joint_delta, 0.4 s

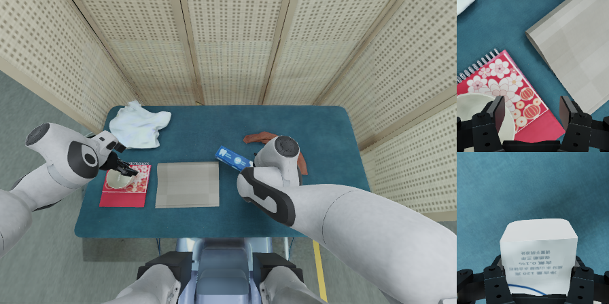R joints -27 5 39 -149 7 157 79, 451 -142 112, 6 12 -99, -87 49 1, 48. L joints 16 -1 5 -142 -16 137 22, 438 383 162, 2 -20 -98, -57 -81 15, 52. Camera 234 -24 877, 37 0 -93, 1 -100 1

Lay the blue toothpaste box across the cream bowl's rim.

R517495522517510480465461 L462458469468482501570506
